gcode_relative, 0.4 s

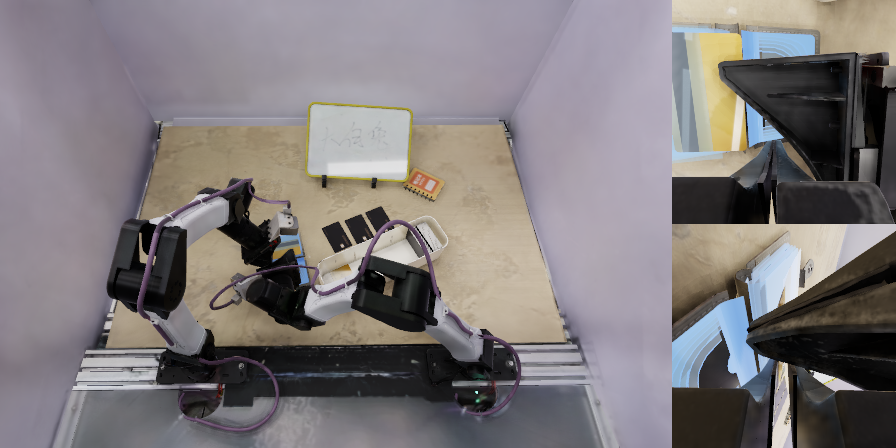R 268 124 36, 88 24 -40, 39 7 92, 10. L 240 169 45, -14 -58 -80, -93 -20 31, 0. Camera -159 13 957, 49 -1 -87, -1 -100 1

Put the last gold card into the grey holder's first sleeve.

T1 G91 G1 X-33.8 Y-1.3 Z6.3 A0.1 B1.4 C1.3 S0.0
T2 G91 G1 X-1.7 Y-0.6 Z4.8 A-0.3 B-0.2 C0.0 S0.0
